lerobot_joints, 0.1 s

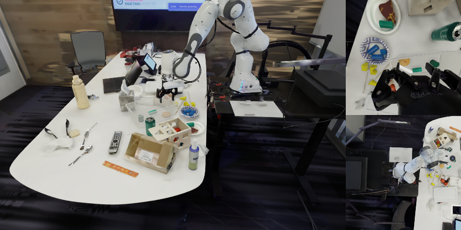R joints 43 35 -21 -125 30 158 59, 524 173 154, 3 1 -100, 88 47 4, 86. Camera 416 1377 838, 5 -83 -55, -100 -5 0
{"j1.pos": 42.5, "j2.pos": 35.5, "j3.pos": -21.0, "j4.pos": -125.4, "j5.pos": 29.9, "j6.pos": 158.5, "j7.pos": 58.8, "grip.pos": 98}

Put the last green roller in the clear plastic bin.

{"j1.pos": 52.5, "j2.pos": 26.4, "j3.pos": -20.4, "j4.pos": -141.5, "j5.pos": 33.2, "j6.pos": 167.2, "j7.pos": 67.3, "grip.pos": 98}
